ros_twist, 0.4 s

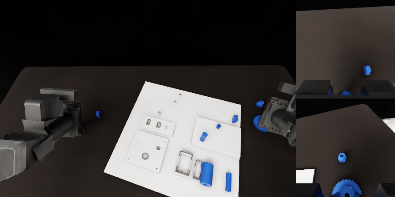R 468 -436 25, 71 -28 -65, -37 -93 0, 30. L 461 202 23, 76 -7 -65, -9 -100 0, 11. Camera 175 -36 559, 59 0 -80, 0 -100 -1

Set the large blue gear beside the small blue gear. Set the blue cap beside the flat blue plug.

right_twist: {linear: {x: 0.000, y: 0.000, z: 0.000}, angular: {x: 0.00, y: 0.00, z: 0.00}}
right_gripper: {position: 0.000}
left_twist: {linear: {x: -0.001, y: -0.001, z: -0.002}, angular: {x: 0.00, y: 0.00, z: 0.00}}
left_gripper: {position: 0.000}
